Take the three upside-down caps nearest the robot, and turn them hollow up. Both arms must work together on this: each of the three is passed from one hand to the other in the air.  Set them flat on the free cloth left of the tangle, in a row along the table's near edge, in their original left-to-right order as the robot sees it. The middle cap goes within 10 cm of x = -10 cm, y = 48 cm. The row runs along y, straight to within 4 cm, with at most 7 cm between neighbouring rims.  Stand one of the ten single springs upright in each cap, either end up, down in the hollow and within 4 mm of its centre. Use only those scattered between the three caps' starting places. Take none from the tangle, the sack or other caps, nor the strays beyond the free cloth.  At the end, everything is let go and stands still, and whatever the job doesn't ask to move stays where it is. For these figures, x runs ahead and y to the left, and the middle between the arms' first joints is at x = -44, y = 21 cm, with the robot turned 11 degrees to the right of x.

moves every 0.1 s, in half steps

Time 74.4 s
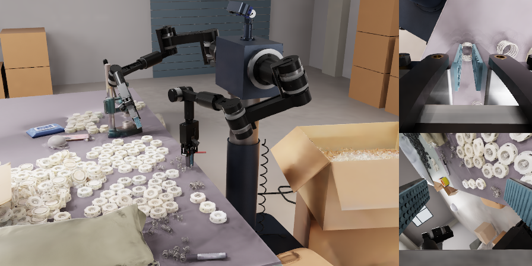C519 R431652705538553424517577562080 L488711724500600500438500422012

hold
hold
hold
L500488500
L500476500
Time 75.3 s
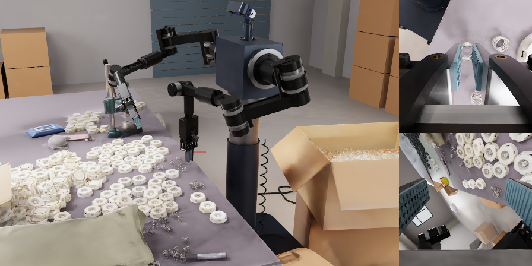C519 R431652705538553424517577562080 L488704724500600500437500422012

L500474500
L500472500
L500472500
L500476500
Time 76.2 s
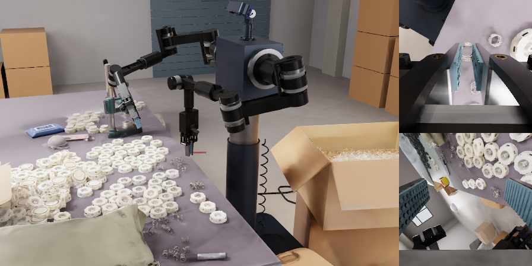C519 R431652705538553424517577562080 L488697724500600500438500422012

L494504481
L487506461500502500500
L481508442
L479510424498502499500
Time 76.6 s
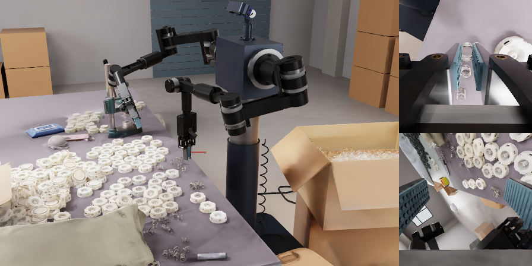C519 R431652705538553424517577562080 L485699714500600500436500423012

L478512409499504497500
L479512394
L483510383500502500500
L491508375500504500500
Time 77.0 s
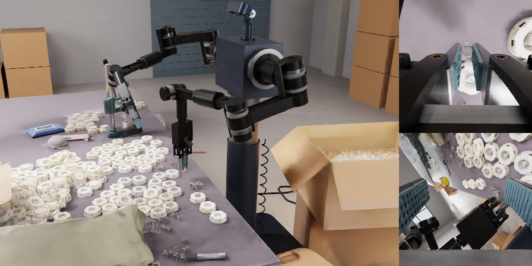C519 R431652705538553424517577562080 L482701691501600500434501425012

L498506371500504500500
L509504367500504500500
L518502370500504500500
L526500373500504500500
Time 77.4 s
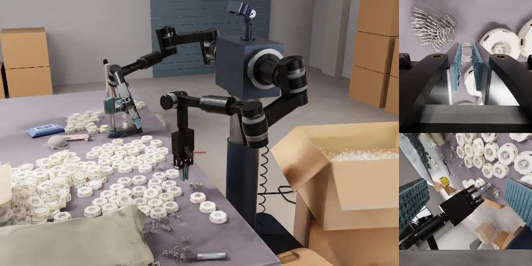C519 R431652705538553424517577562080 L484702664501600500430501429012

L534498380
L541494389500502500500
L546492398500504500500
L548492409500504500500
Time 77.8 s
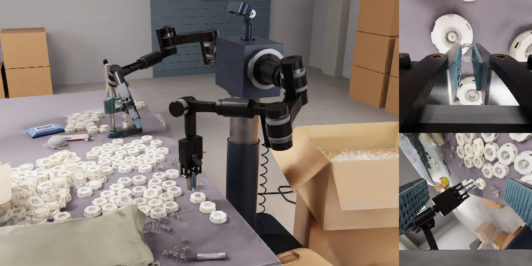C519 R431652705538553424517577562080 L494700642501600500427501431012

L550490422
L548490434499502502500
L543492446
L539492457500502500500
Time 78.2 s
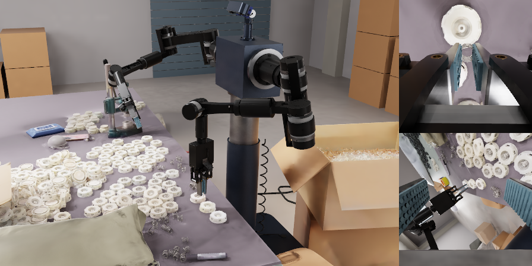C519 R431652705538553424517577562080 L504698629501600500426500433012

L531492467
L521496478
L513498488
L506498496
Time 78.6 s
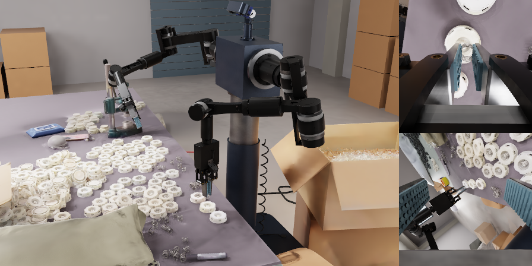C519 R431652705538553424517577562080 L508697625501600500426500433012

hold
hold
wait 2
L501516503
L503542510
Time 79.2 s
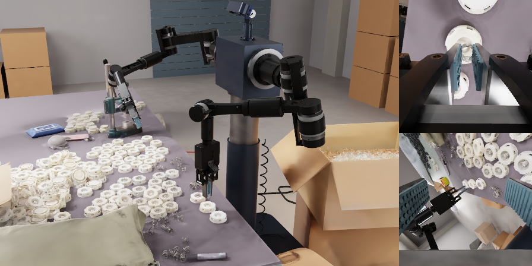C519 R431652705538553424517577562080 L508700625501600500425501433012

L504544512
L504522508
L499506502
hold
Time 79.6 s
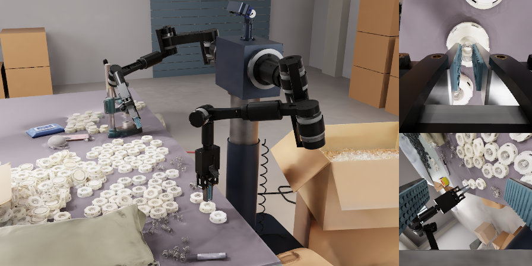C519 R431652705538553424517577562080 L508704627501600500425501434012

hold
hold
L501504496
L502510494
L501516496
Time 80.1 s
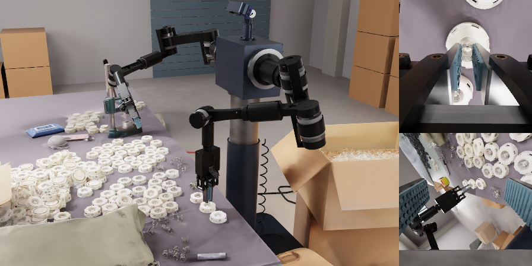C519 R431652705538553424517577562080 L508705627501600500425501434012

L501520498
L500518500
L499512502
L500508500
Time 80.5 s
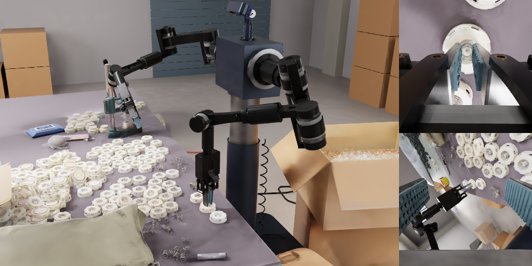C519 R431652705538553424517577562080 L509709626501600500425501433012

L500504500500502500526
L500502500500502500526
L500500500500500500519
hold
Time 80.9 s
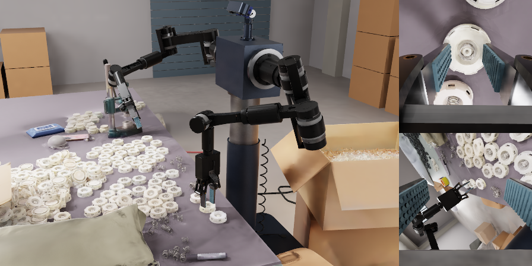C519 R431652705538553424517577562080 L509709626501600500425501434037

hold
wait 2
L500488500
L500476500
L498472499
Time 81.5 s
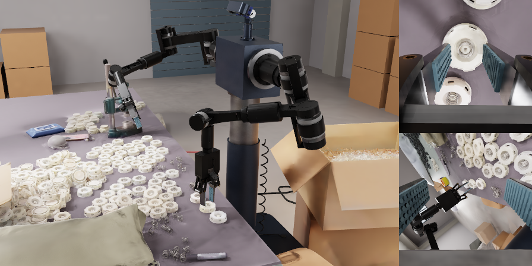C519 R431652705538553424517577562080 L508706626501600500425500434037

L500472500
L500474500
L500480500
L500490500
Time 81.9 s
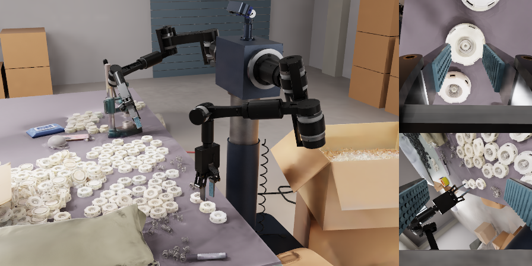C519 R431652705538553424517577562080 L508701626500600500425500434037

hold
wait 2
L497500501
L488502508500506500500
L479506518500512500500
